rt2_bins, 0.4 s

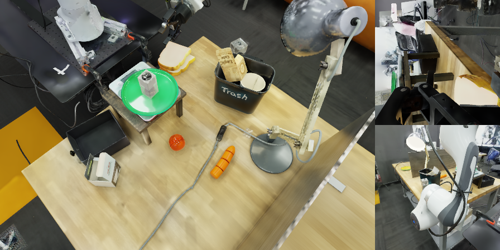R 284 180 72, 9 -96 -26, -3 26 -97, 75. Camera 892 -335 805, -31 34 -89, 74 67 0

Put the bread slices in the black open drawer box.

0 130 128 128 128 128 128 38
